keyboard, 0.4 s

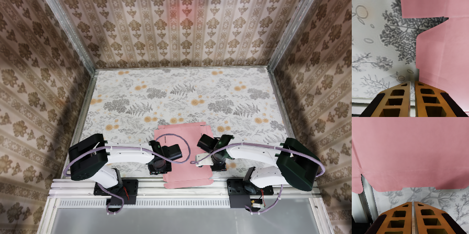R 160 925 266, -1 100 -2, -2 2 100, 0. L -97 934 247, 0 100 0, 100 0 8, 0. Camera 946, -3 86 50, 100 3 0

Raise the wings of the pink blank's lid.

R> f5
